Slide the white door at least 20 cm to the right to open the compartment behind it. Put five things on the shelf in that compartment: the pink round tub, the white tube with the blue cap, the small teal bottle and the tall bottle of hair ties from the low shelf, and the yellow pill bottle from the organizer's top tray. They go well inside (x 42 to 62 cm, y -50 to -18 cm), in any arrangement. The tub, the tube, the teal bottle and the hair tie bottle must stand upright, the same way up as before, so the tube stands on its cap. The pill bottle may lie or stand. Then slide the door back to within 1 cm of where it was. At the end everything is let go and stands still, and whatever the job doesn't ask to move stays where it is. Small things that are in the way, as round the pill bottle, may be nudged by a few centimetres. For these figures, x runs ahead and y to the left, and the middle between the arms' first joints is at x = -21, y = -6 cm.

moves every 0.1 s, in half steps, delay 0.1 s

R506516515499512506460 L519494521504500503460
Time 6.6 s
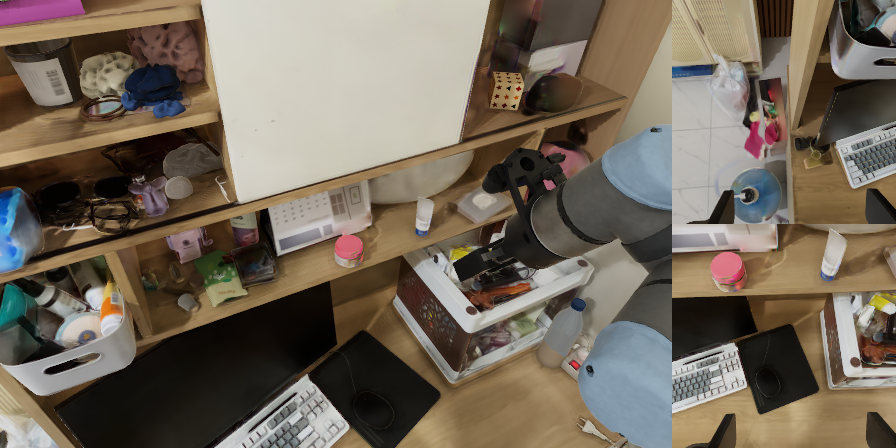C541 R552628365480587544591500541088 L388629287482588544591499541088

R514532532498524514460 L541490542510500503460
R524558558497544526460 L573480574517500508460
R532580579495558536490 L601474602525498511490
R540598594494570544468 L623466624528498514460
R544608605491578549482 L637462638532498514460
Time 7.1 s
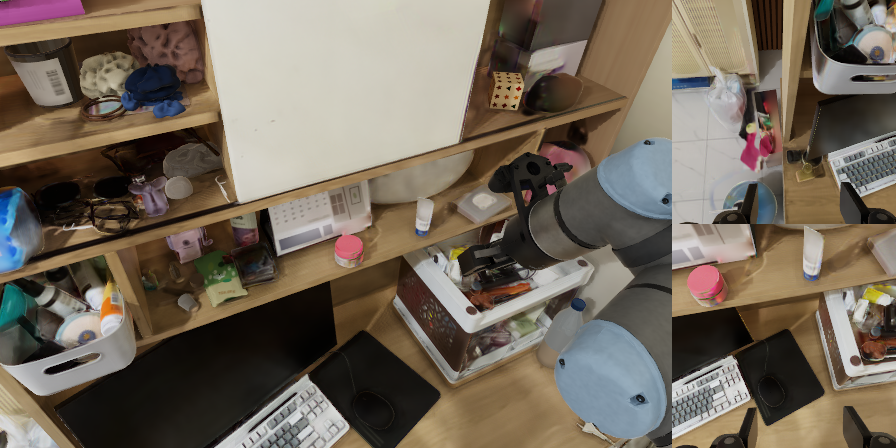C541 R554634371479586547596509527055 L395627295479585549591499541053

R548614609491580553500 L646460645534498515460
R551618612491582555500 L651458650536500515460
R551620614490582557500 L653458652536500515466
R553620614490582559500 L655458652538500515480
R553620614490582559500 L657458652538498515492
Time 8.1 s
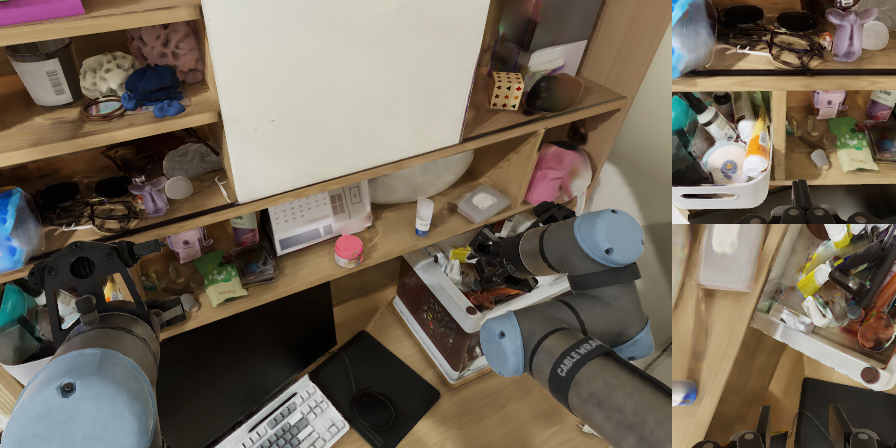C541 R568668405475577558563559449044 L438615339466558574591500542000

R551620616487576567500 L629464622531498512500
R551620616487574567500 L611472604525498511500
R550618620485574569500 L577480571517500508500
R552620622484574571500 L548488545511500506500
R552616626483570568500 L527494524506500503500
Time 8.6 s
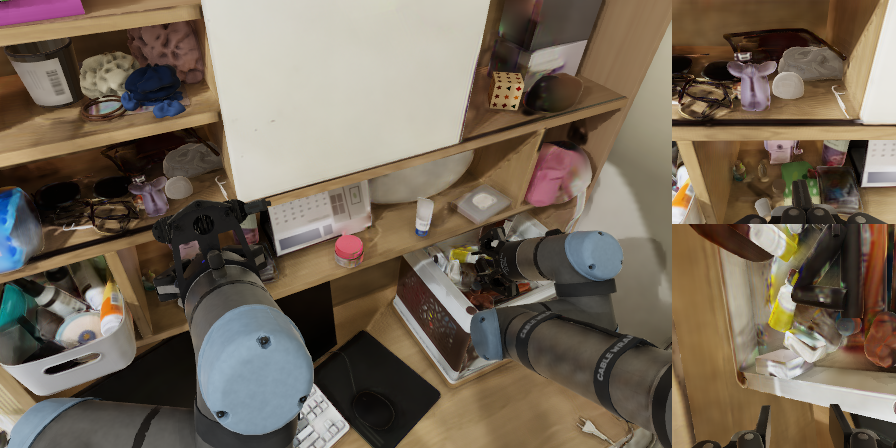C541 R575686422473573563515568428044 L456610357462544581591500542000

R551612632481568566500 L513496512
R542588625479554552500 L505498505
R535566618479542539500
R523542586483526524500
R515526556488514515500
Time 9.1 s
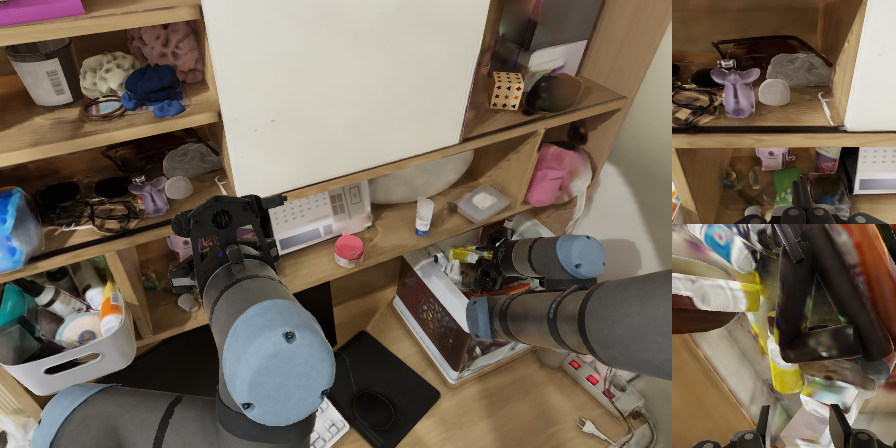C541 R582701441471570565472559424044 L459610359462543582591500542000

R508514531493508507500
R504506517496504503500
R503504508
R501502504
hold
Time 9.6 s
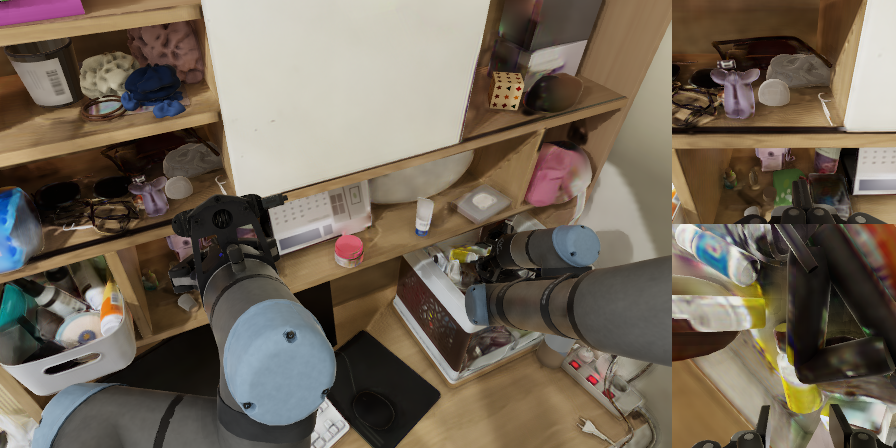C541 R583703446471572563466554423044 L459610359461543582591500543000

hold
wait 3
R492522517494500497500
R481542536489500494500
R477558547489500494500
R473564553489500494500
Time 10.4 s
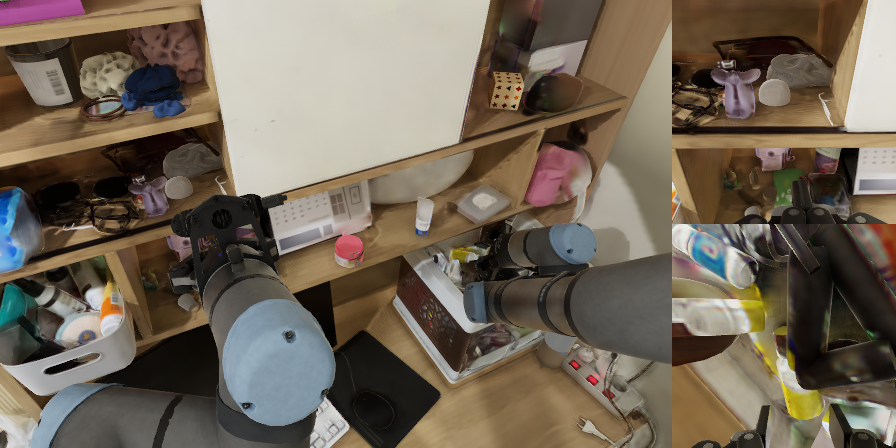C541 R583705448472573562466553422044 L459610359461543582591500543000

R475552547492500497500
R479538539
R481522536
R482514532
R484510528
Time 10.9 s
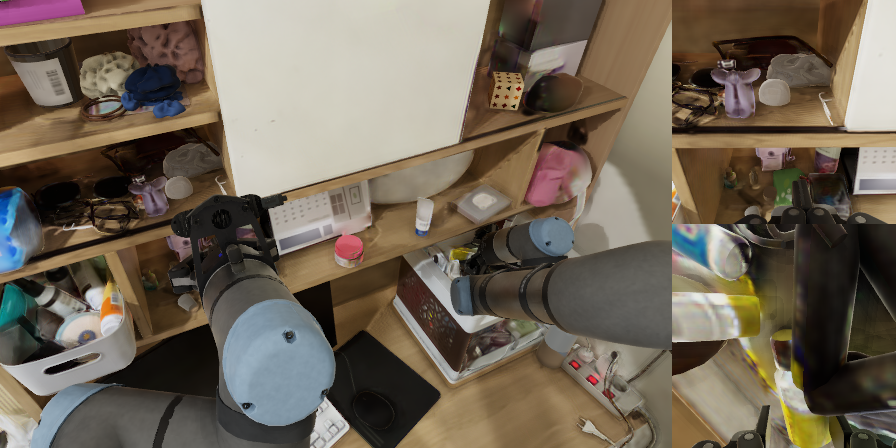C541 R579712455473576559467550420044 L459610359461543582591500543000

R489512523
R492516517
R496520514
R499520510
R499518508
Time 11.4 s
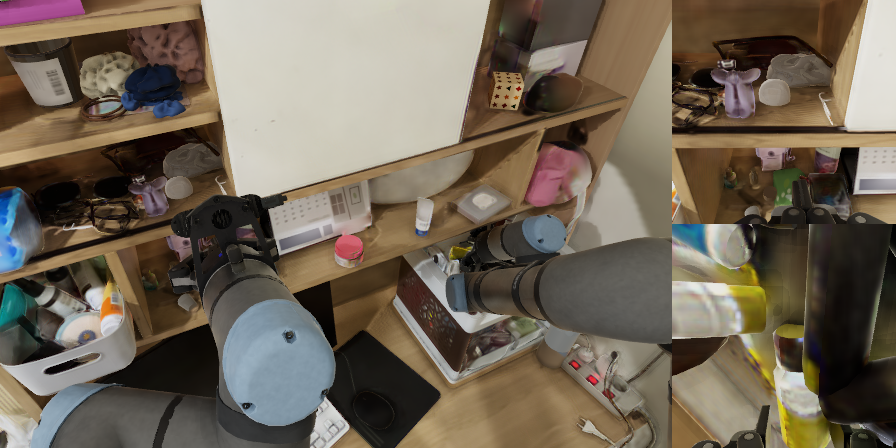C541 R578714458473576559467550420044 L459610359461543582591500543000

R499516504
R500512502
R500510500
R500508498
R500508498
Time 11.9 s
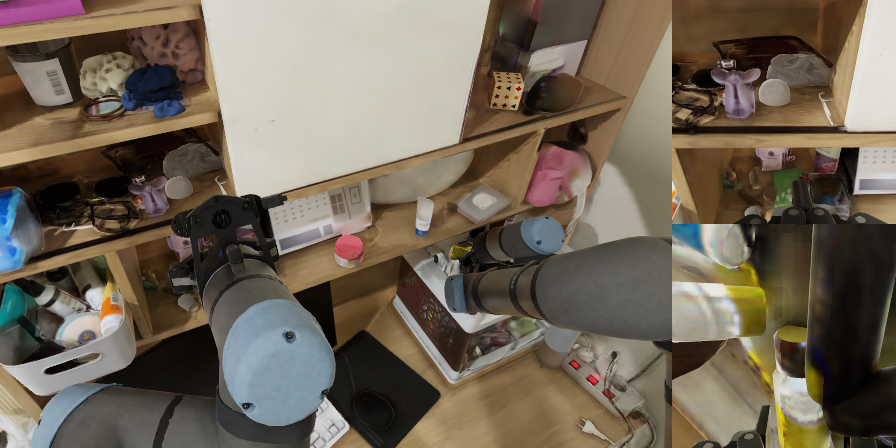C541 R578716459473576559467550420044 L459610359461543582591500543000

R500506498
R500506498
R500506498
R500506498
R500506498
R500506498
R500506498
R500506498
R500506498498500500460 L498490532512504504500
R500506498498500500460 L493480564521508509500
R498496500500498498460 L488468601532514514500
R494488501504494499490 L485458629540516518500
R492478503512486500464 L485464623534514515500
